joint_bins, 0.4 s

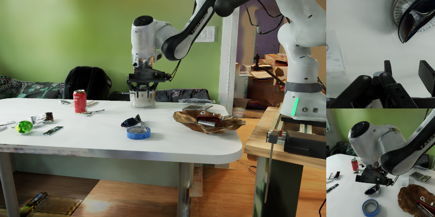R joints 47 33 -14 -104 -33 134 112, 593 297 143, 31 -38 -87, 79 61 2, 41. Camera -30 1141 352, 51 -83 -25, -85 -52 0

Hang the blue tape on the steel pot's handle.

139 134 133 135 131 115 146 117
